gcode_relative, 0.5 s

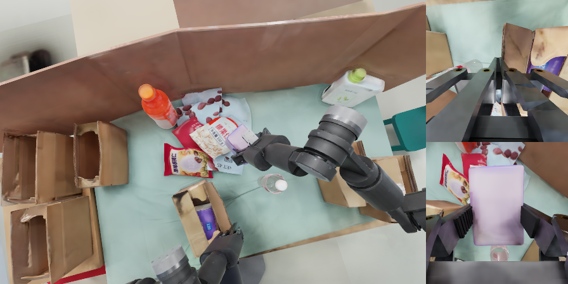R 567 -206 226, 24 11 -96, 41 -91 0, 59. L 328 -115 177, 3 -34 -94, -8 94 -34, 0. Camera 526 -94 868, 11 -4 -99, -27 -96 0

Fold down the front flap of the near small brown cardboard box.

T1 G91 G1 X0.0 Y0.0 Z0.0 A0.0 B0.0 C0.0 S51.9
T2 G91 G1 X-2.6 Y24.1 Z12.6
